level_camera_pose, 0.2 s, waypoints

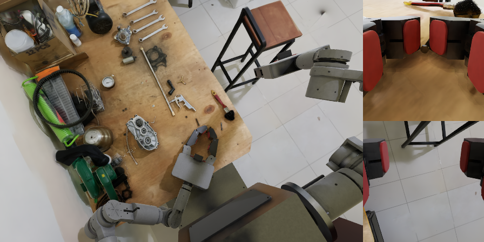R 397 829 389, 14 92 37, 94 -24 26, 106. L 142 1034 148, 37 25 89, 92 5 -40, 7. Camera 1056, 1 98 18, 100 -1 0
R599707347514592537594476526106 L535759287537525589592505460007

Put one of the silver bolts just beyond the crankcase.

L535759287537525589592505460000
